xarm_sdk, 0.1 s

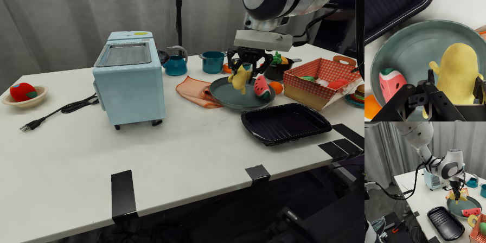R 586 -44 108, 16 0 -99, 62 78 10, 49. Camera 140 373 377, 73 -30 -61, -41 -91 -3
arm.set_servo_cartesian([586.5, -44.0, 108.5, 174.4, 7.0, 140.9])
arm.set_gripper_position(469)

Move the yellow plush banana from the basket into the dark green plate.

arm.set_servo_cartesian([594.0, -44.1, 103.5, 174.8, 7.5, 140.6])
arm.set_gripper_position(84)
